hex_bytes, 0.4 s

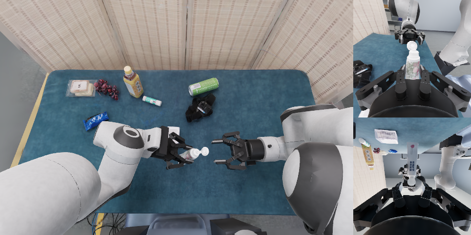R 130 665 150, -100 -6 -6, 6 2 -100, 58. L 33 704 147, 85 52 -10, -6 -9 -99, 38. Camera 858, -2 92 39, 100 2 0

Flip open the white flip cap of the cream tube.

76580C64D7FCB0B8104BE7407E88C18494A9790FF6
